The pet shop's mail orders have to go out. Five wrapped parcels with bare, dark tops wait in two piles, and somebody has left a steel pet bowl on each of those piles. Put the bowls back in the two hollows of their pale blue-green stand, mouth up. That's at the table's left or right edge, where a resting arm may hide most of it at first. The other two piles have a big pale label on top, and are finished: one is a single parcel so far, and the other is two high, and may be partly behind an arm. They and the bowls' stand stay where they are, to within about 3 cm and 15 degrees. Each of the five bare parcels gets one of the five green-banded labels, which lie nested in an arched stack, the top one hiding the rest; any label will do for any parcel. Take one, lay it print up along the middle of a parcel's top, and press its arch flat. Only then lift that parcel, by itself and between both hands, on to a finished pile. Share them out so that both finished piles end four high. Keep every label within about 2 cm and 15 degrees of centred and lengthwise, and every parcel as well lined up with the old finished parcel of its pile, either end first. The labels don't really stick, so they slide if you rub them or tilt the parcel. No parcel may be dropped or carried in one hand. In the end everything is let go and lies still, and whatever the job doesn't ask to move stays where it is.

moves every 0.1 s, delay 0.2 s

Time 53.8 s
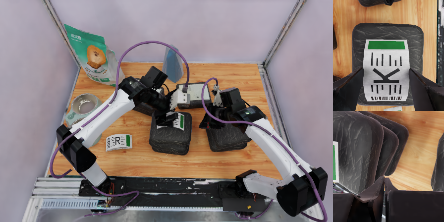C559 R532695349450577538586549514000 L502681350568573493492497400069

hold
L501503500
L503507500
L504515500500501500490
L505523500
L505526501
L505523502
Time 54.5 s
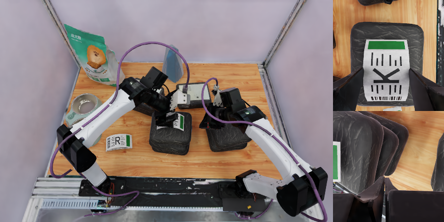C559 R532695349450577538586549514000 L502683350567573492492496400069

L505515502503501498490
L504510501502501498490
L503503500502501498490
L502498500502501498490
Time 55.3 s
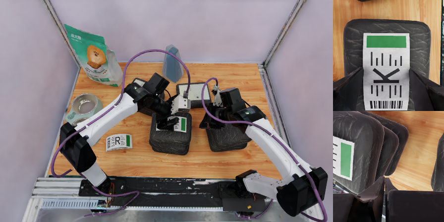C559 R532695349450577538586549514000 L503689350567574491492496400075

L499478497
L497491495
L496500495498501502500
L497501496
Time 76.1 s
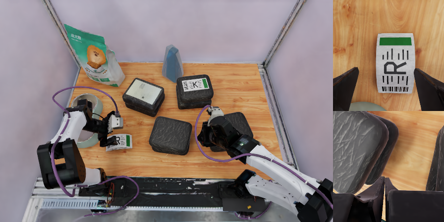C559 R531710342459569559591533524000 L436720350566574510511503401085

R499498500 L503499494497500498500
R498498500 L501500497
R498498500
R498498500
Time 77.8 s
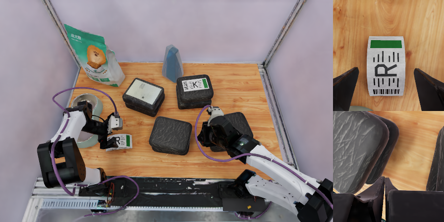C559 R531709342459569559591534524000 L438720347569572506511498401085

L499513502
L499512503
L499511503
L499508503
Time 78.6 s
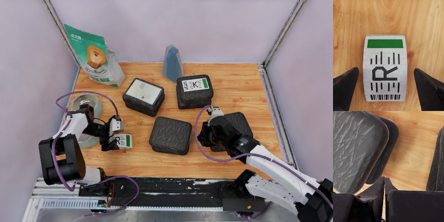C559 R531709342458569559591534524000 L438726347569572506511497401085

L499503502
L499501502
hold
hold
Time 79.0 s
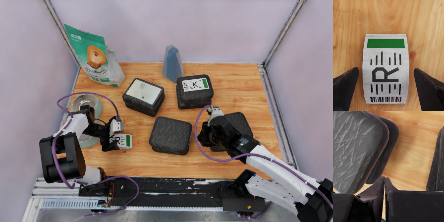C559 R531709342458569559591534524000 L438727347569572506511498401085

hold
L499500500500499500466
L500500500500499500466
L500500500500500500476
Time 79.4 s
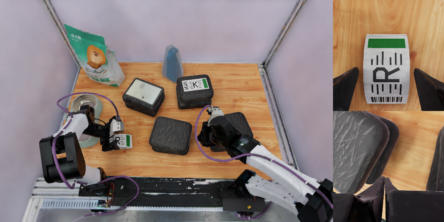C559 R531709342458569559591534524000 L437727347569572506511498401080

L500500500500500500483
L500500500500500500483
L500500500500500500483
L500495500
L500490500
L502479500500501500490
L504469500500502500490
L512459502501505501490
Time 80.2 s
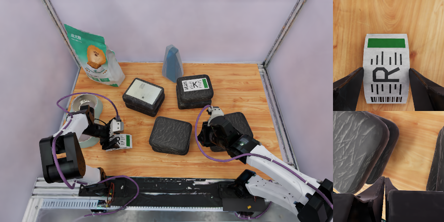C559 R531709342458569559591534524000 L437727347569572506511497401069

L521456500501507500490
L534452496499509500490
L540448494497508500490
L546443494497507500490
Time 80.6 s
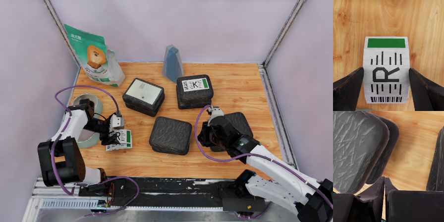C559 R531709342458569559591534524000 L440718349569572505506501400069

L548440494497506500490
L548451493496504500490
L545464493495503500490
L542475494495501501490
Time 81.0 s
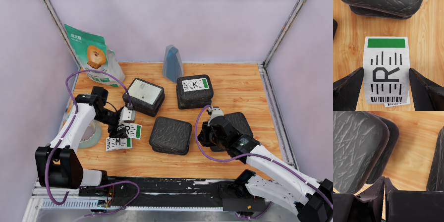C559 R531709342458569559591534524000 L455702349569572497493502400069

L527485497496499502490
L530490503498499502490
L533494507500500502490
L542494510502502502490
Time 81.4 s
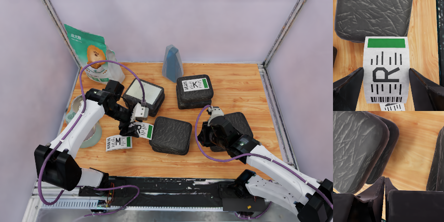C559 R531709342458569559591534524000 L468695345569571489488497401069

L536494510503501501490
L536494512504500501490
L538495513505500501490
L543495513506501501490
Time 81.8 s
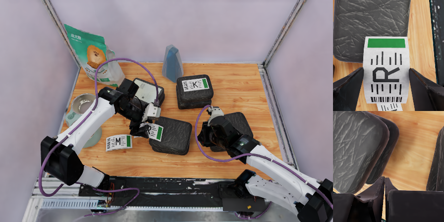C559 R531709342458569559591534524000 L479695344568571483483493402069

L539495511505501500490
L532495512505500500490
L527494513506499499490
L526495513506500499490
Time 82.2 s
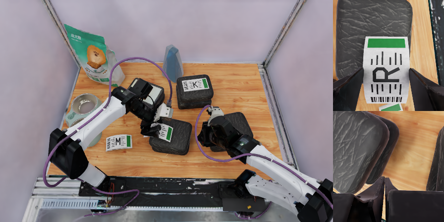C559 R531709342458569559591534524000 L489696344567572480479492402069

L524496510506501499490
L521495511506500500490
L518494511506500499490
L516493510506500499490
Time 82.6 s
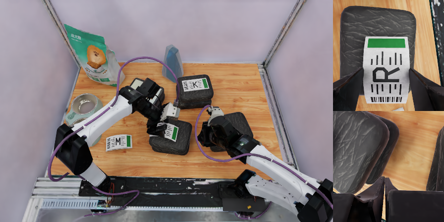C559 R531709342458569559591534524000 L495697345566572479477492403069

L515494509506500499490
L515496509506500499490
L516497508505501499490
L513495509506500499490
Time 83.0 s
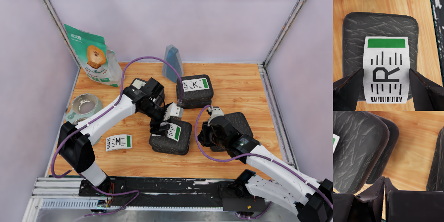C559 R531709342458569559591534524000 L498697346566572478476493403069

L511494509506500499490
L509492509506499499490
L508492508506499499490
L508492509506499499490
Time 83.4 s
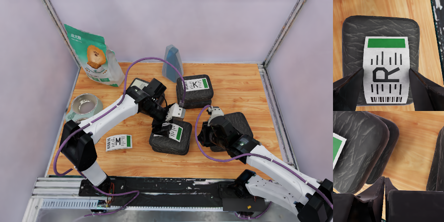C559 R531709342458569559591534524000 L500698346565572478475493403069

L508492508505499499490
L507493507505499499490
L504496505503499499490
L501500503
hold
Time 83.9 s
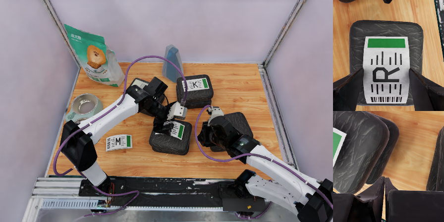C559 R531709342458569559591534524000 L502696347566572481475497403069

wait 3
L501504499500501500490
L502507498500502500490
L503516497
L503524496499503501490
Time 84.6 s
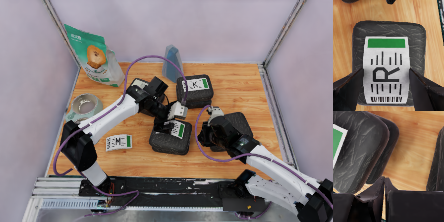C559 R531709342458569559591534524000 L502696348567572482476498403069

L502527495499503501490
L501525496
L501516497
L500511497
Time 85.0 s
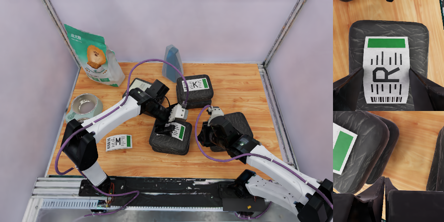C559 R531709342458569559591534524000 L503701348566573481475498403069

L500504496499502500514
L499500496499502501514
L499489496499502501512
L499478496
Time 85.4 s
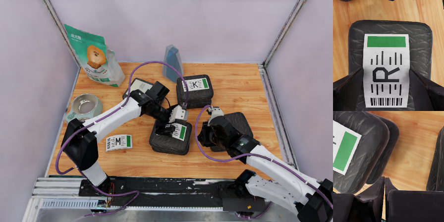C559 R531709342458569559591534524000 L503703348567572482475498403075

L499475496
L497479494
L494492491497502502500
L493499491497502503500
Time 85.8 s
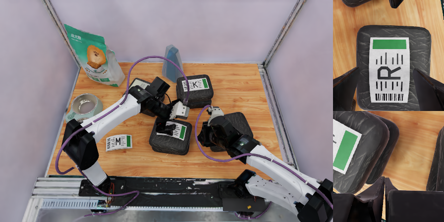C559 R531709342458569559591534524000 L504696350568572483475500403082

L494501492498502502500
L496500494
L497500495499502501460
L497501495499502501460
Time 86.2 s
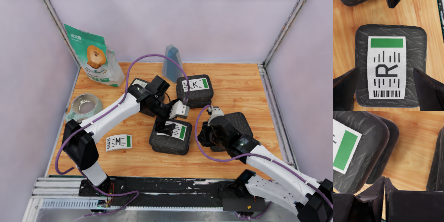C559 R531709342458569559591534524000 L504695349567572482475499403082

L497509496499502501461
L498516497499501500488
L496531496499501502492
L494543496498500504500
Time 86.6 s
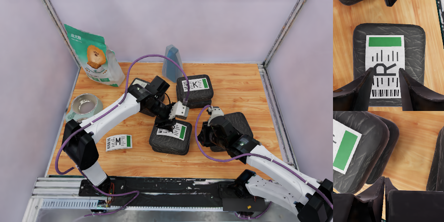C559 R531709342458569559591534524000 L503696348566573481474498403035

L496536499
L497533501500500504500
L494535500500500506500
L495527501500500505500
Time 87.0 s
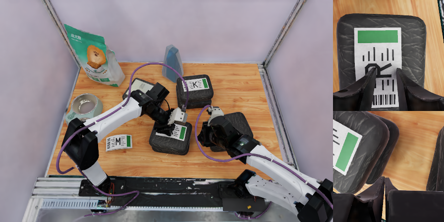C559 R531709342458569559591534524000 L501705346563574478474494404031

L496519501500500504500
L500505502501500501500
L504491504502499497500
L503480504501499496500
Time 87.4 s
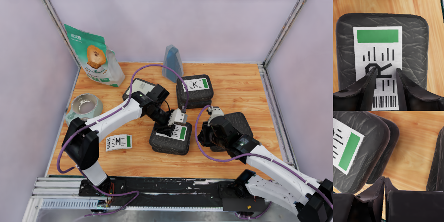C559 R531709342458569559591534524000 L501707346563574478473495404030

L501470505501498495500
L490471507498494493500
L479478506494491491500
L464486508490488490500
L457492508488488489500
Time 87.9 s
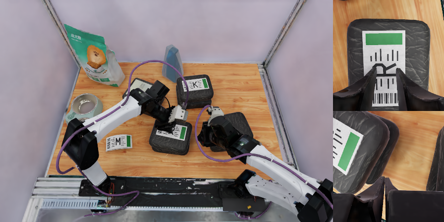C559 R531709342458569559591534524000 L502701349566573481475498403030

L466494503490491489500
L467497501490493489470
L467498500491494488470
L469497501492494488482
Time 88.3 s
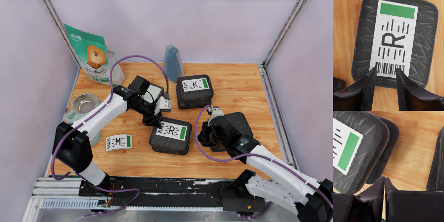C559 R531709342458569559591534524000 L489700354573567486489491401024

R500501500 L470506501492493488500
R499501500 L477513498493495488500
L486511495494497489500
R498506499 L495512497498498491500
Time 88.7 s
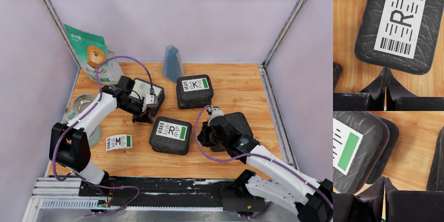C559 R531709342458569559591534524000 L478703357578561488498484401000

R497510499500501500500 L502513498500500492500
R495513499 L504518498500500493500
R495515499500502499500 L503514499500500493500
R495518498 L505512501500500494500
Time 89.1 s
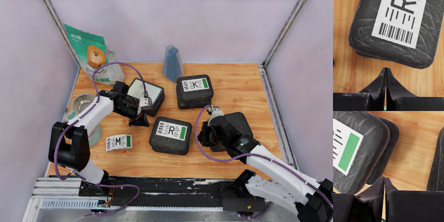C559 R530709342458569559591534524000 L475709356581557488500480402000

R495519499 L505511500499500494500
R495519500 L506511499499500495500
R495518500 L506511497498500495500
R496517500 L506510497498500496500
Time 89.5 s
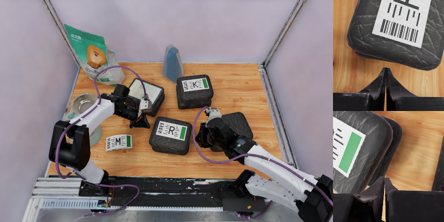C559 R528711342458569560591534524000 L475712356582556489499482402000

R495515500500502499500 L507508496497500496500
R494514501 L509506495496500496500
R496513500 L509504494496500496500
R498511500 L507503494496500496500
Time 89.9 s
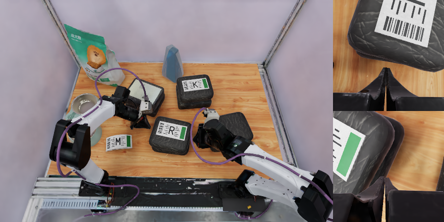C559 R526714342459569560591534523000 L476715357582556490500483401000

R500509499 L505503494496500497500
R501509499 L504503494496500497500
R501510498 L504503493496500497500
R501510498 L503503493496500497500
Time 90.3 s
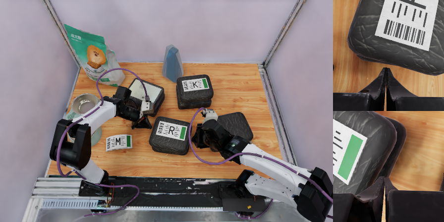C559 R525714343459569560591535522000 L477715357583555490500484401000

R502510498 L503502493496500497500
R502507499 L503500496498500497500
R501503500 L502499498
hold
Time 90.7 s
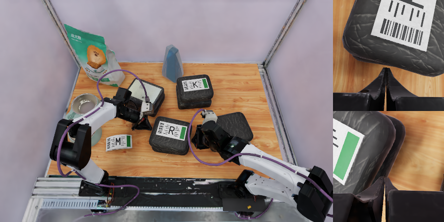C559 R525716342460569560592534522000 L478716356583554489500481402000

hold
hold
hold
hold
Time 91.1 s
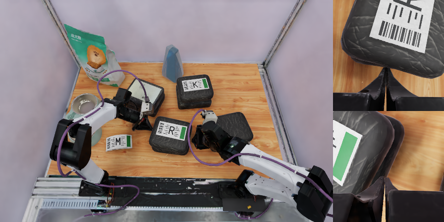C559 R525716342460569560592533522000 L478716355584552489499480402000

R500501500
R500501501 L500499500
R498501503
R497500504 L501498500
R495497505501499501500 L502497499
R492494506502499503500 L504497499500500500500
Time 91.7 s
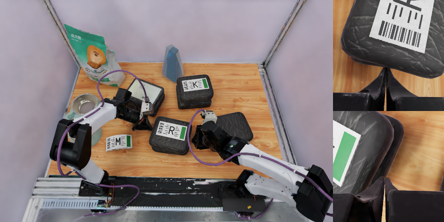C559 R525717342461570560592533522000 L478716355584552489499480402000

R487487507503498506500 L507495497500501498500
R482483508504497508500 L509493495499502497500
R478478507504496510500 L511492494499502496500
R474474507505495512500 L512490493499502495500
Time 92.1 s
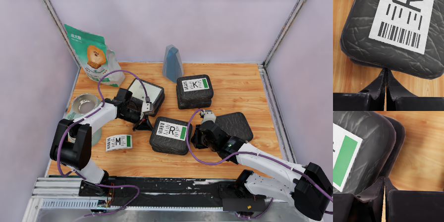C559 R524718344461569560592533522000 L479716355584552488499479402000

R472468508506495513500 L513486493500503494500
R469462509507495514500 L514482493501503494500
R470453508507495515500 L513474493501504494500
R470445508508495516500 L513467493502504494500
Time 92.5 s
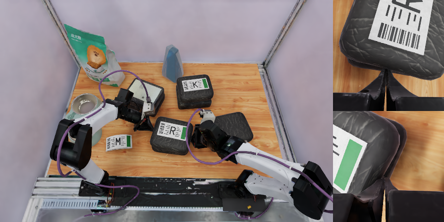C559 R524718344460569561592533522000 L480716355585552488499478402000

R470439508508495516500 L513462494502504494500
R470434508508495517500 L512458495502504494500
R469435508509494518500 L512460496502504494500
R469438507509494518500 L511466495501504494500
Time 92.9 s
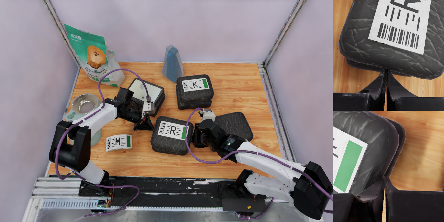C559 R524716344462570560592532521000 L480712354585552488499478402000

R469444506509494518500 L511473494501504494500
R469448507509494518500 L511477493501504495500
R469450507509494518500 L511479493501504494500
R469450508509494518500 L511479494502504494500
